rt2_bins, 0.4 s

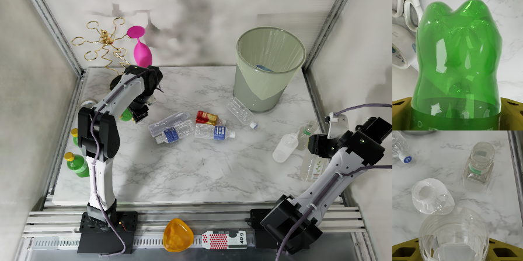R 192 -408 242, 58 0 -82, -8 -99 -6, 34. L 391 253 141, 9 50 -86, -69 -59 -42, 58. Camera -164 -10 951, 50 0 -87, -1 -100 -1

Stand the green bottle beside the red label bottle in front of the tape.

0 124 108 107 124 80 123 255 95 156 124 151 173 103 206
